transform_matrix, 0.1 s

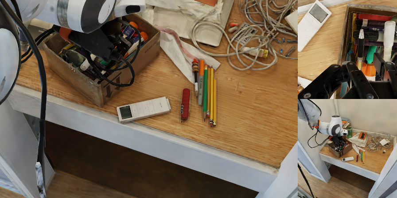R 597 72 116, 1 1 -100, 16 99 1, 35. Camera 85 -266 930, 46 21 -86, 41 -91 0
matrix: -0.988 0.156 0.012 0.597 0.156 0.988 0.008 0.072 -0.011 0.009 -1.000 0.116; gripper: 0.035

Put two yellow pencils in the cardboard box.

matrix: -0.998 0.061 0.000 0.590 0.061 0.998 -0.003 0.019 0.000 -0.003 -1.000 0.154; gripper: 0.044
